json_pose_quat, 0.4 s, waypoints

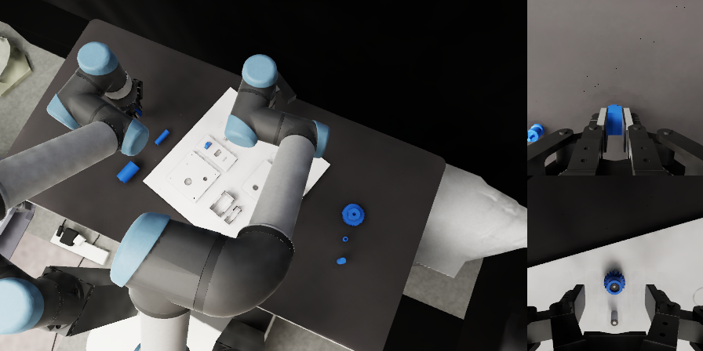R 663 -59 53, -1 0 -100, -54 -84 1, 52. L 557 286 48, 0 0 -100, 100 0 0, 12. Camera 269 -231 1130, 22 9 -97, 39 -92 0
{"right": {"position": [0.663, -0.059, 0.053], "rotation": [0.002, 0.959, -0.284, -0.005], "gripper": 0.052}, "left": {"position": [0.557, 0.286, 0.048], "rotation": [0.001, -0.708, -0.706, 0.001], "gripper": 0.012}}

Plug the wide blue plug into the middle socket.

{"right": {"position": [0.664, -0.069, 0.057], "rotation": [0.000, 0.959, -0.283, -0.002]}, "left": {"position": [0.556, 0.286, 0.048], "gripper": 0.000}}
